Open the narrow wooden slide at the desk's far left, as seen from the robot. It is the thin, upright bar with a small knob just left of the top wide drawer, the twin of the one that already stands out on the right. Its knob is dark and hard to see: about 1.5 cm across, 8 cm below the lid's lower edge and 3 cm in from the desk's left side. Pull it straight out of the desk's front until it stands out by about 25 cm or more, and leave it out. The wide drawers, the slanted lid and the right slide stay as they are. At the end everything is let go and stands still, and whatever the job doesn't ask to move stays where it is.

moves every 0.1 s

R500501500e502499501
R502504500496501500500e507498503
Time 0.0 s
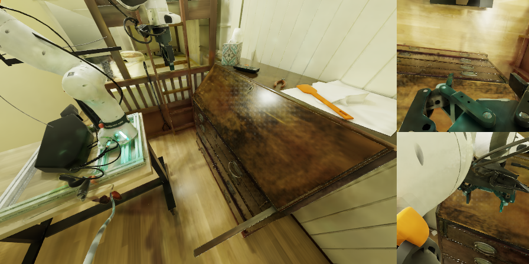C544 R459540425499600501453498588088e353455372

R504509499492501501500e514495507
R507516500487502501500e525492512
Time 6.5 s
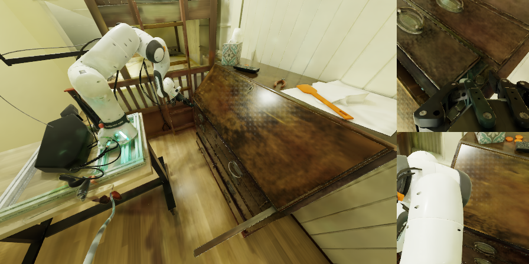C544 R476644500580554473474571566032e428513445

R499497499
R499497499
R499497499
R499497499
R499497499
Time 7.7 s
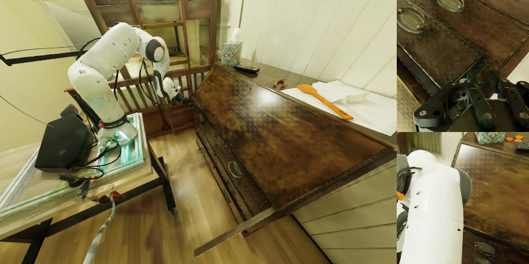C544 R476644500580554474474571565032e428512445

R500501501500501500469
R500501501500501500469
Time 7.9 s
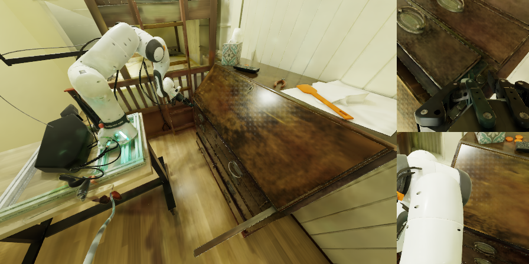C544 R476644500580554474474571565023e428512445

R500501501500501500472
R500501501500501500482
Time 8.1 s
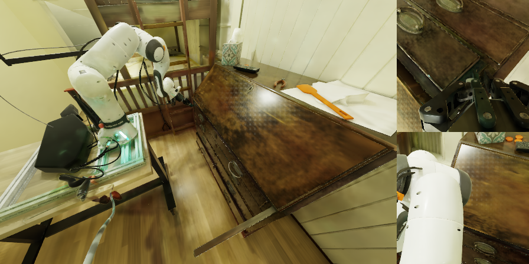C544 R475644500580554474473571566015e428512445

R493500497500501499486
R484500494500501499486
R470500488500501499486
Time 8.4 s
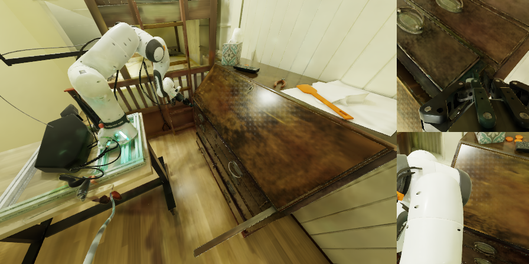C544 R475644500580554474473571566015e427512445

R457500482
R453500481
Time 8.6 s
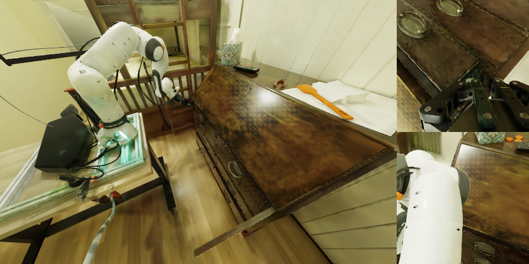C544 R471644498580554474474571566015e427511445

R448500479
R445500478
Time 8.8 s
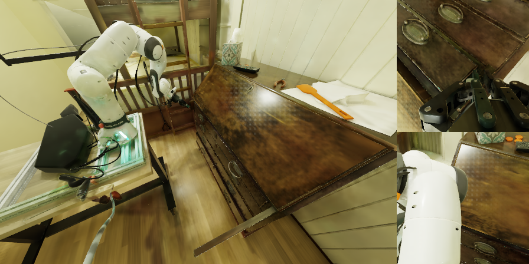C544 R465644496581553475474571566015e425510446

R442500477
R452500480
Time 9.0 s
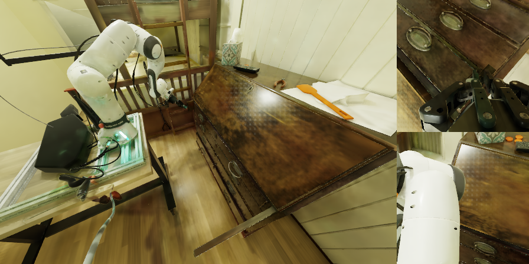C544 R460644494581553475474571566015e424509446

R451500480
R450500480
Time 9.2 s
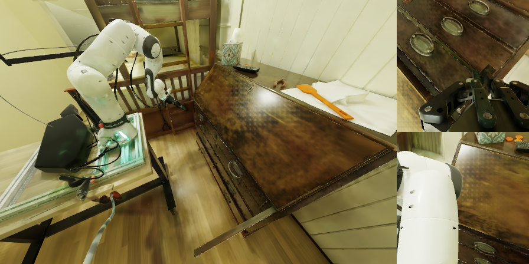C544 R453644492581553475474571566015e422508447

R446499478
R454499481
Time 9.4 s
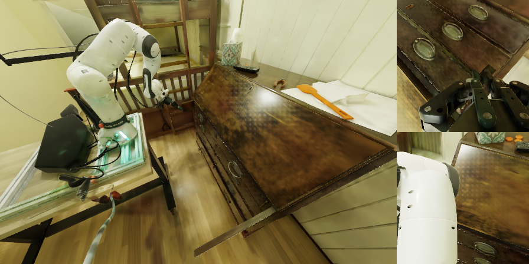C544 R447644489581553475474571566015e421507448

R453499481
R451499480
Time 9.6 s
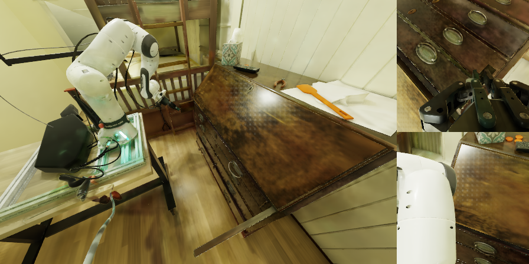C544 R442644487581553475474571566015e419506449

R447499479
R455499482
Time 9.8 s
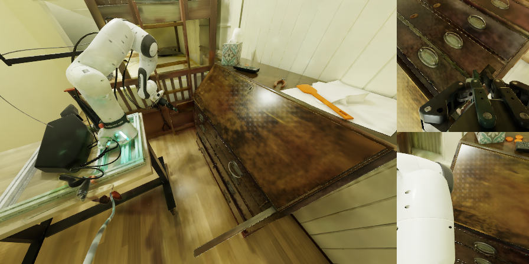C544 R436644485581553475474571566015e418506449

R454499481
R456499482
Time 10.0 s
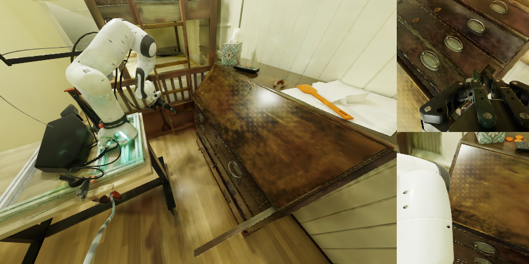C544 R432644483581553475474571566015e416506450

R458499483
R460499484
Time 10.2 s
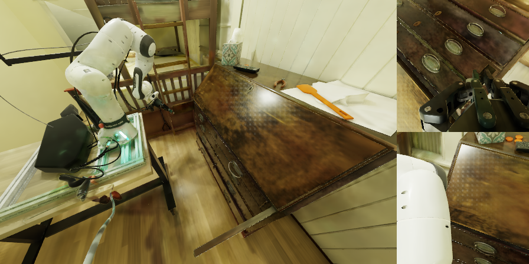C544 R427644482581553475474571566015e415506451

R469499487
R473499489
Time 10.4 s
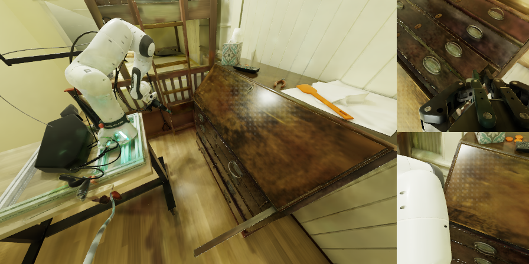C544 R423644480581554475473570566015e413506452

R476499490
R477499491
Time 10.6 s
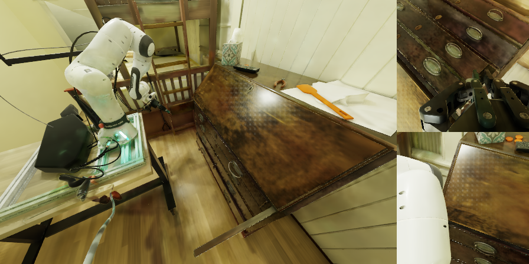C544 R421644479580554475473570566015e413506452

R478499491
R478499491
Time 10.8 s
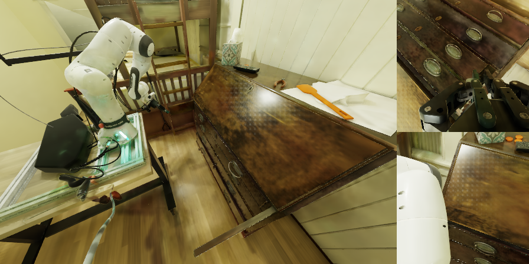C544 R419644478580554475473570566015e412506452

R479499492
R479499492
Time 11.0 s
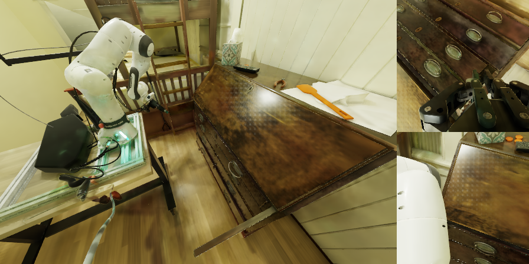C544 R418644478580554475473570566015e412506452

R480499492
R483499493
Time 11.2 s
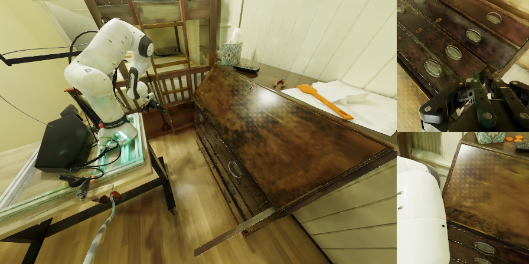C544 R416644477580554475473570566015e411506453

R485499494
R487499495
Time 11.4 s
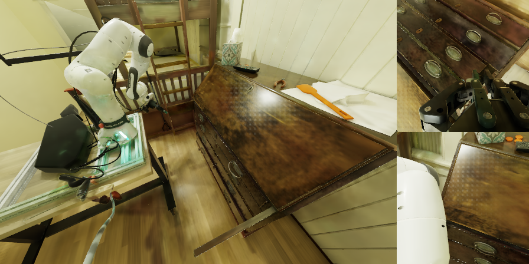C544 R416644477580554475473570566015e411506453

R488499495
R490499496
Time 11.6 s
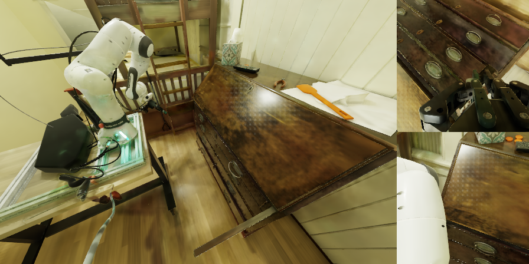C544 R414644477580554475473570566015e411506453

R494499498
R498499499
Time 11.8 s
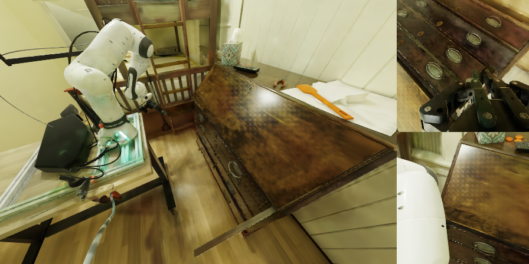C544 R413644476580554474473570566015e411507453

hold
R503499501
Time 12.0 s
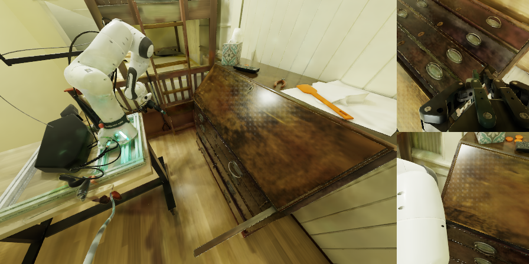C544 R412644476580554474474570566015e411507453

R503499501
R503499501
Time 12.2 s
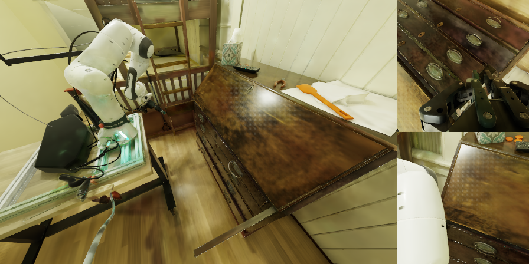C544 R412644476580554473474571566015e411507453

R503499501
R503499501
R503499501
R503499501
R503499501
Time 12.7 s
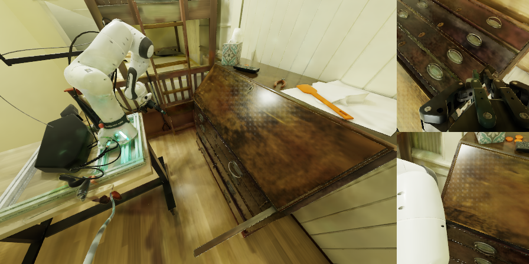C544 R412644476580554473474571566015e411507453

R503499501500500500521
R503499501500500500521
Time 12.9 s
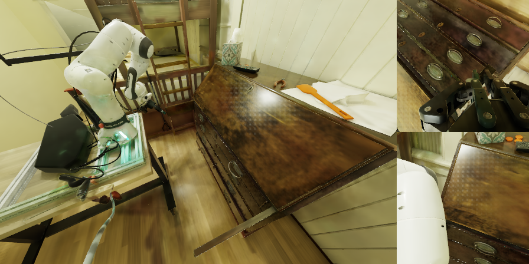C544 R413644476580553473475571566019e411507453

R500497502500500500529
R493498503500499501520
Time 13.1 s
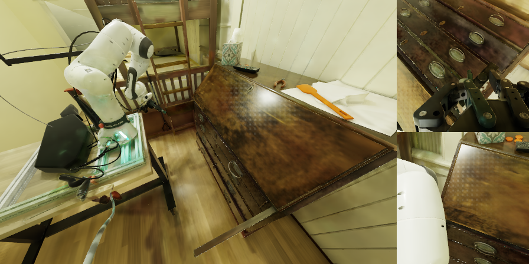C544 R414643476581552473476571566037e411507453

R481490506500499502533
R470482509500499502525
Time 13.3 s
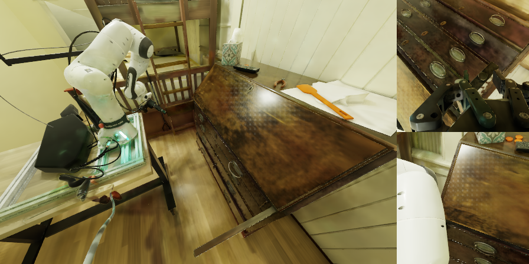C544 R412642476581552472477571566048e410507454

R458468514500499502540
R452457517500498502537
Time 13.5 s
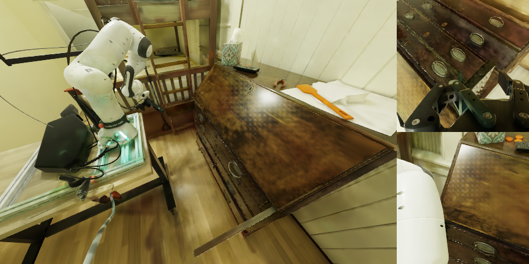C544 R406638478580552471477572566065e408505454

R464466515500498502528
R478478510500497502519
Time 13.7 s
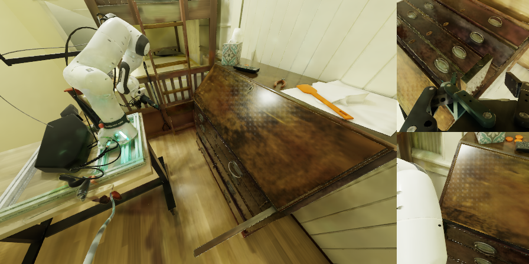C544 R401633480580552472477571566078e406503454

R493492505500498502510
hold
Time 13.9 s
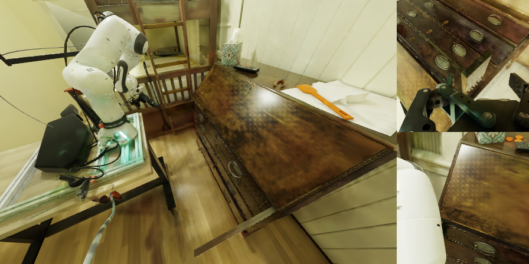C544 R399630481581552473476571566088e404501454

R501504499
R501504499
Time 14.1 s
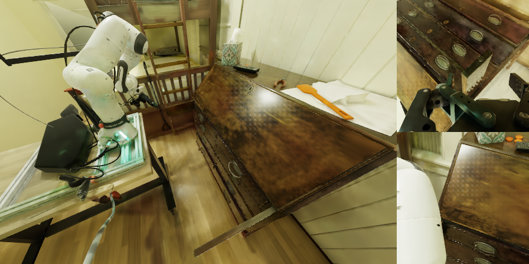C544 R399630481581552472476572566088e404501454

R500504499
R500504499
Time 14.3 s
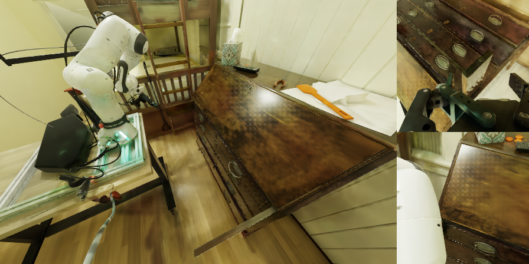C544 R399630481581552472476572565088e404501454

R499504499
R499503499
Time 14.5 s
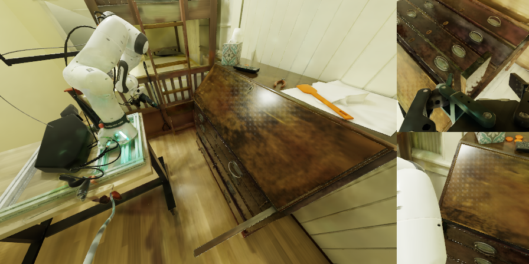C544 R399631481580553472475572565088e405501454

hold
hold
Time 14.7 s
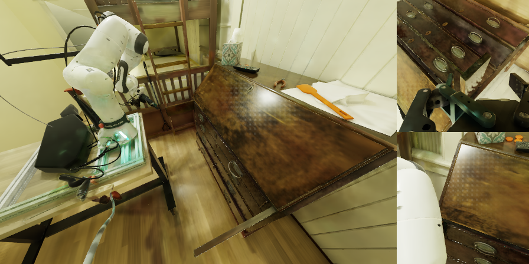C544 R399631481580554472475571565088e405501454

R501498502
R501498502
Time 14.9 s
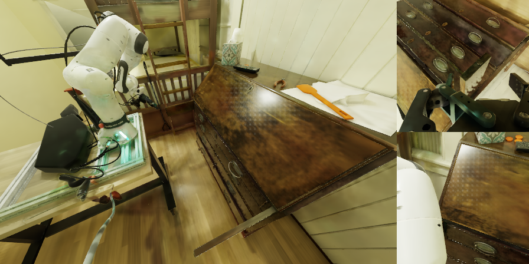C544 R399631481580554472474571565088e405501454

R501498502
hold
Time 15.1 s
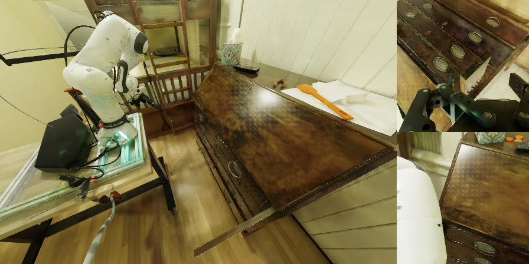C544 R399631481580554473474571566088e405501453

hold
hold
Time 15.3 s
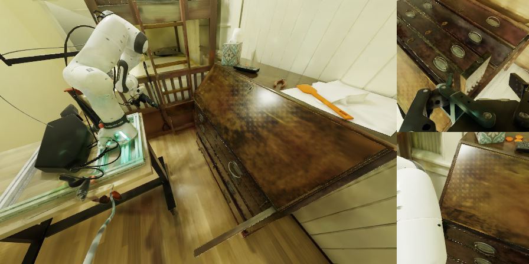C544 R399630481580554473474571566088e404500453

hold
hold
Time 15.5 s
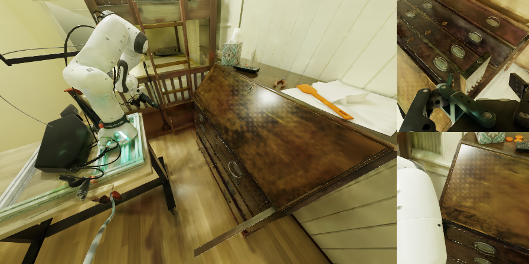C544 R399630481580554473474571566088e404500453

hold
hold
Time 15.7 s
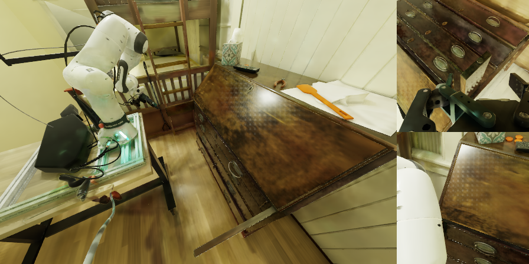C544 R399630481580554473474571566088e404500453

hold
hold
